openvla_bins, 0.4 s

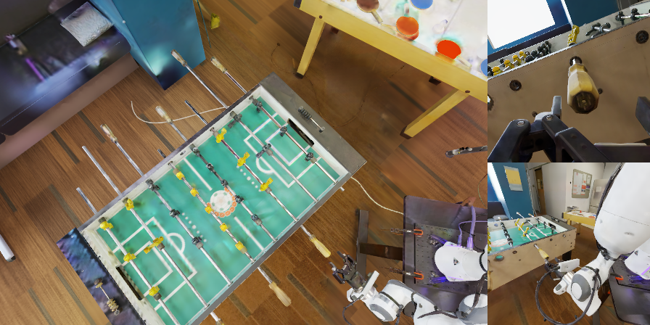R 452 472 1242, -66 -73 17, 69 -51 51, 74. Camera 1396, 0 -25 -97

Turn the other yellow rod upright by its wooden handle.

119 119 130 129 129 129 214
